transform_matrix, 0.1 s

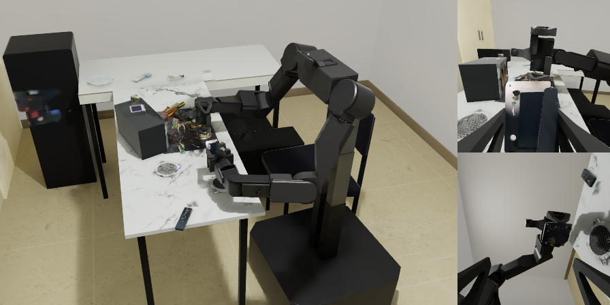R 428 -207 201, 17 98 6, 7 5 -100, 99. L 433 -80 145, 5 -99 12, -100 -4 3, 54. Camera 905 1429 1213, -28 -78 -56, -94 34 0
right matrix: 0.983 0.073 0.171 0.428 -0.175 0.046 0.984 -0.207 0.064 -0.996 0.058 0.201; gripper: 0.099
left matrix: 0.025 -0.999 0.046 0.433 0.125 -0.042 -0.991 -0.080 0.992 0.030 0.124 0.145; gripper: 0.054

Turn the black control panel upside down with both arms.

right matrix: 0.971 0.086 0.223 0.424 -0.225 0.011 0.974 -0.248 0.081 -0.996 0.030 0.214; gripper: 0.100
left matrix: 0.018 -0.999 0.045 0.433 0.029 -0.045 -0.999 -0.096 0.999 0.019 0.028 0.145; gripper: 0.040
